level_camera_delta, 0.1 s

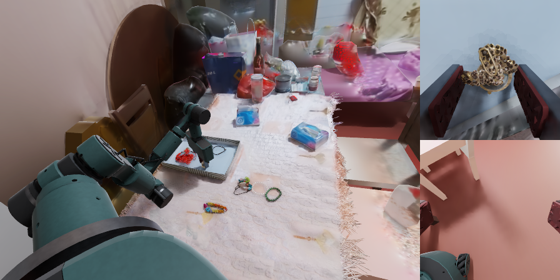R 414 628 -246, 49 77 41, 62 3 -78, 86. L -132 632 643, 1 100 0, 56 0 -83, 35. Base. Head 52 42. Camera 668, -10 62 78, 99 16 0

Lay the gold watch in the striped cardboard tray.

R500500500 L501506500500500500465 B500500500 E500500
